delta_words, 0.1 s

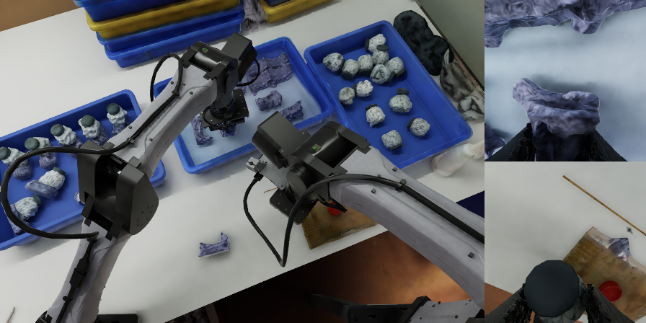R 103 599 137, 2 100 0, 63 -1 78, 39. L -37 663 342, 5 99 9, 96 -7 25, 33. Camera 702, 0 94 35, 100 0 0

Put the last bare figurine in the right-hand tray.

R right 33 up 15 away 12 ccw 3 tipleft 1 close 7 L left 7 down 21 tipnear 2 ccw 1 tipleft 1 close 6
